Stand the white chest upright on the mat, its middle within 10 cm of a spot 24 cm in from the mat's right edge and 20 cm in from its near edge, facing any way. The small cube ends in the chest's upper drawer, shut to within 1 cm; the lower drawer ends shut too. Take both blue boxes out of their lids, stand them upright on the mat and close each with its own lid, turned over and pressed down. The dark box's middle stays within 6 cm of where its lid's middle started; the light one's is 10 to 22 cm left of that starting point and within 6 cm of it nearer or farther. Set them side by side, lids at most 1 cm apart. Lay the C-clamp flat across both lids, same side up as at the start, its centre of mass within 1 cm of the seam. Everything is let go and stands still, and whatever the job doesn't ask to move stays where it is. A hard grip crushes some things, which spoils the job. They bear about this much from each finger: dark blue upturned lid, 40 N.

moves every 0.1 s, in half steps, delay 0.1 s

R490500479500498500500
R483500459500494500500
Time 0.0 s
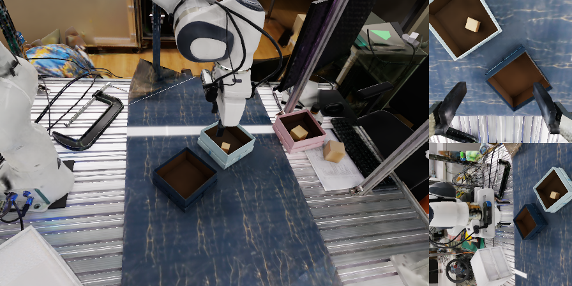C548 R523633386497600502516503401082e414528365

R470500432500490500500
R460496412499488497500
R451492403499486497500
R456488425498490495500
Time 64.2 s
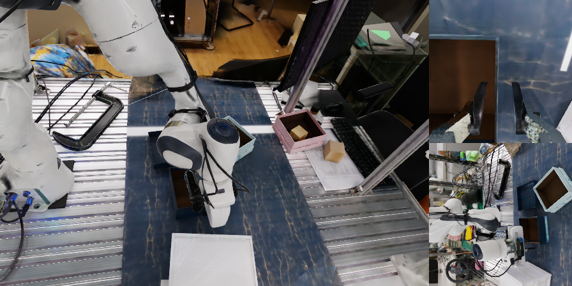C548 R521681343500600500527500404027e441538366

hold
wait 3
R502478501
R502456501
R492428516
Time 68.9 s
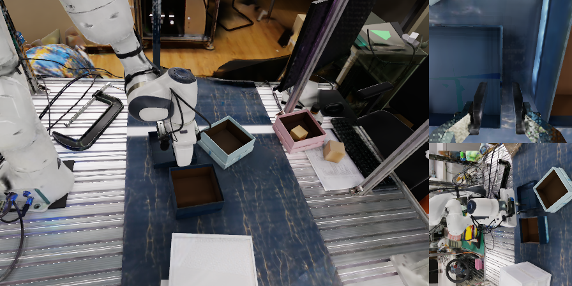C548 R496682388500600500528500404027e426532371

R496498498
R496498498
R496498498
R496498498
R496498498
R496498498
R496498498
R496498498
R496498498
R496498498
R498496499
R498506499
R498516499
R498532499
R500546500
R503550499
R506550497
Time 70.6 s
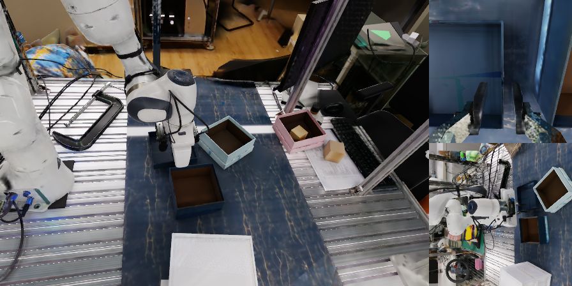C548 R495684389499600501526501404027e427532372

R507538495
R512526495
R513516498
R514512498
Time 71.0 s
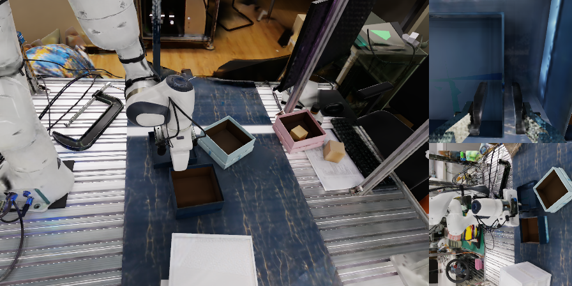C548 R494688388499600500526501404027e431534374

R516510499499496497495
R514510498499496497495
R514512498499498497490
R510510498498498499490
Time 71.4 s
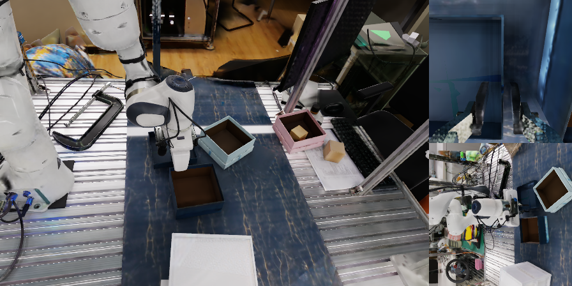C548 R495688388500600501527501404022e431534375

R507508499500498500490
R504504500500500500492
R502500501500500500495
hold
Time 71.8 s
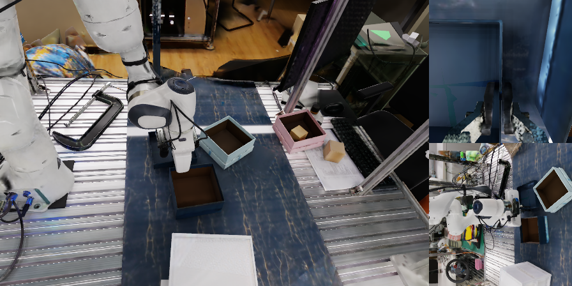C548 R496690388500600500528500404007e433535376

R497496501
R497496501
R497496501
R497496501500500500495
R497496501500500500495
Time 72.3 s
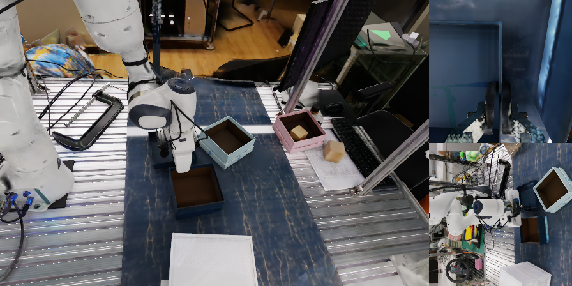C548 R496690388500600500528500404004e433535376

R497496501
R497496501
R497496501
R497472501500500500505
R497446501
R497398501
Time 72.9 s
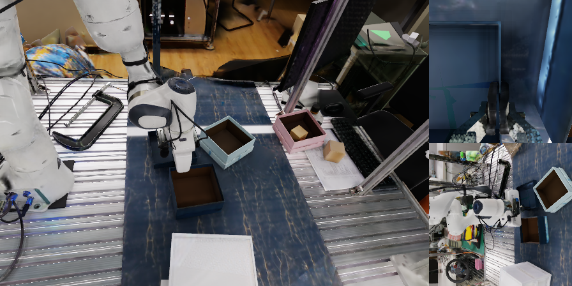C548 R496689388500600500528500404002e432534375

R496356500
R494352499
R491364500
R490410497
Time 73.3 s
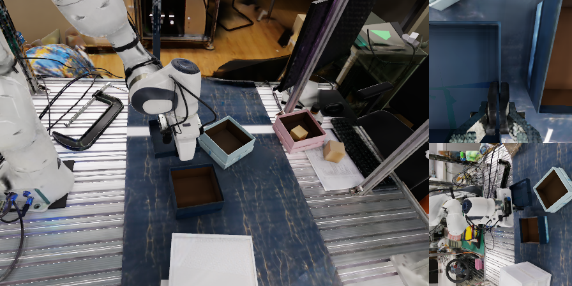C548 R497673389499600500529500404002e420530367

R489456494
R489490490
R490506488
R493508487
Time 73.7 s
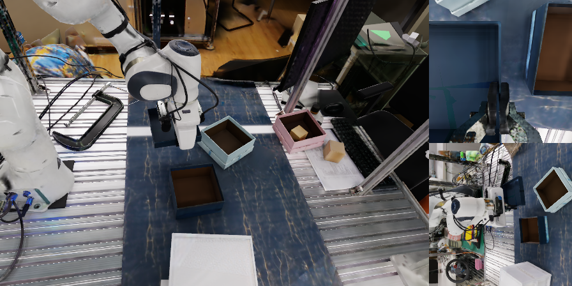C548 R497663390500600502529502404002e410528361

R495506488
R497504492
R498502495
hold
